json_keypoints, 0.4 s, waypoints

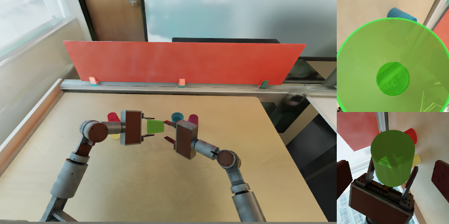R 518 7 193, 64 71 -29, -42 0 -91, 79. L 557 87 172, 45 -71 -54, 77 -1 64, 75. Base. Camera 61 2 812, 68 0 -73, 0 -100 0
{"right": {"points": [441.9, -78.2, 228.6, 539.1, 7.2, 238.1, 497.7, 7.4, 148.7]}, "left": {"points": [503.0, 172.2, 237.0, 593.4, 86.7, 202.5, 520.5, 87.3, 141.4]}, "base": [0.0, 0.0, 0.000]}

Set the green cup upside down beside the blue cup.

{"right": {"points": [441.8, -78.0, 228.6, 539.0, 7.3, 238.1, 497.6, 7.6, 148.7]}, "left": {"points": [503.0, 172.2, 237.0, 577.7, 86.9, 189.3, 536.2, 87.2, 154.5]}, "base": [0.4, 20.3, 0.000]}
